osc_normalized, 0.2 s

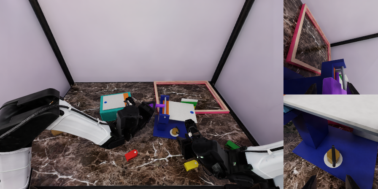R 209 -181 68, 83 29 -47, 31 -95 -3, 40. L 321 -43 157, 83 -55 -12, -5 -28 96, 42. Camera -89 1 581, 76 1 -65, 0 -100 -1

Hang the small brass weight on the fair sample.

[0.002, 0.000, -0.001, 0.000, 0.000, 0.000, 0.12, 0.000, 0.000, 0.000, 0.000, 0.000, 0.000, 0.08]
